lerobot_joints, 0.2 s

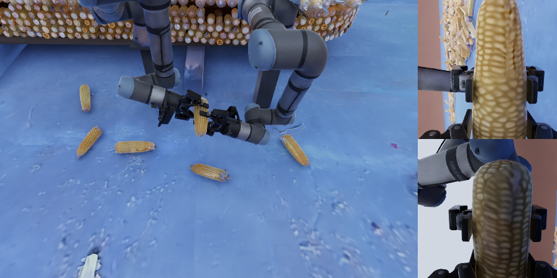R joints -269 -174 -108 8 -26 183, -456 58 367, -5 90 44, -2 44 -90, 54. L joints 111 -149 -127 39 149 37, -414 41 359, 4 -90 -44, -2 44 -90, 62. Camera -1083 25 1047, 61 -1 -79, 0 -100 1
{"right_j1.pos": -268.8, "right_j2.pos": -173.6, "right_j3.pos": -108.2, "right_j4.pos": 8.2, "right_j5.pos": -26.5, "right_j6.pos": 183.5, "right_grip.pos": 62, "left_j1.pos": 111.5, "left_j2.pos": -149.1, "left_j3.pos": -127.3, "left_j4.pos": 39.5, "left_j5.pos": 148.7, "left_j6.pos": 37.1, "left_grip.pos": 71}

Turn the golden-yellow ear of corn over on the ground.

{"right_j1.pos": -268.8, "right_j2.pos": -173.6, "right_j3.pos": -108.1, "right_j4.pos": 8.2, "right_j5.pos": -26.5, "right_j6.pos": 183.5, "right_grip.pos": 16, "left_j1.pos": 111.5, "left_j2.pos": -149.1, "left_j3.pos": -127.3, "left_j4.pos": 39.4, "left_j5.pos": 148.6, "left_j6.pos": 37.1, "left_grip.pos": 24}
